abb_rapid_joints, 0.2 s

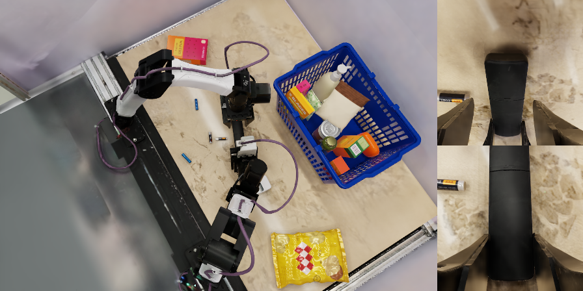R joints 35 106 38 36 -27 -17, 305 -11 19, 35 80 -48, 92 -40 0, 38. L joints -29 121 95 -64 0 -95, 341 81 45, -1 1 -100, 92 -39 -1, 52. Camera 104 -206 1184, 12 21 -97, 86 -51 -1
T_ROB_R: MoveAbsJ [34.6,106.1,38.3,35.8,-27.4,-16.8], vmax, fine, tool0;
T_ROB_R: g_MoveTo 38.1;
T_ROB_L: MoveAbsJ [-28.6,121.3,95.4,-64.2,-0.4,-95.2], vmax, fine, tool0;
T_ROB_L: g_MoveTo 51.8;

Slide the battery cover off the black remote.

T_ROB_R: MoveAbsJ [34.5,106.1,38.5,34.9,-27.7,-17.0], vmax, fine, tool0;
T_ROB_R: g_MoveTo 0.0;
T_ROB_L: MoveAbsJ [-28.7,121.5,94.8,-63.1,-0.4,-95.2], vmax, fine, tool0;
T_ROB_L: g_MoveTo 52.0;
